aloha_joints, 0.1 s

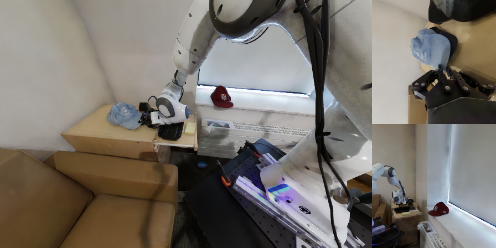R joints 19 54 5 -99 154 143 88, 676 333 36, 68 58 -44, -23 -40 -88, 16. Camera 72 400 480, 63 -45 -63, -54 -84 5
[0.327, 0.938, 0.080, -1.724, 2.686, 2.495, 1.543, 0.19]

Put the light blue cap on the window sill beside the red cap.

[0.325, 0.939, 0.077, -1.734, 2.697, 2.471, 1.517, 0.00]
